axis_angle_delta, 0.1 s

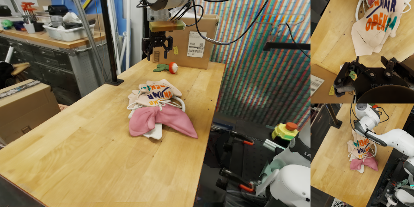R 653 -103 155, 0 0 -100, 69 73 -1, 77. Camera 271 540 406, 42 -70 -57, -85 -53 2

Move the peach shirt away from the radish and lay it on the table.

position: -0.7 4.5 -0.1; rotation: 0.05 -0.07 -1.00 5.8
